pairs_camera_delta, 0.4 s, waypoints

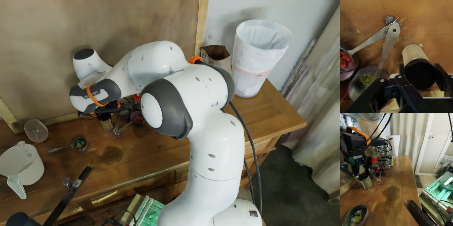R -287 16 1029, -3 61 79, -98 15 -15, 44. Camera 898, 2 -63 -78

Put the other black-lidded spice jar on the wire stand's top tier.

position x=+10 y=-31 z=-45 rotation rx=+0.0 ry=-0.6 rz=-1.0 grip=-18
